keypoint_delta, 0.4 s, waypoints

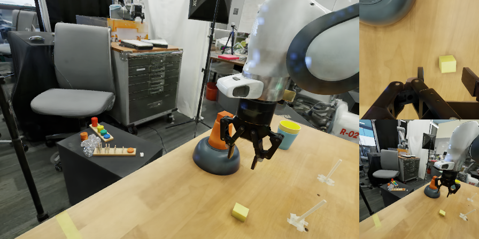R 184 294 386, 2 100 -2, 80 -3 -60, 57. Camera 435, 5 46 89, 99 -10 0

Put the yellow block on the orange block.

R514590446488497503501502506
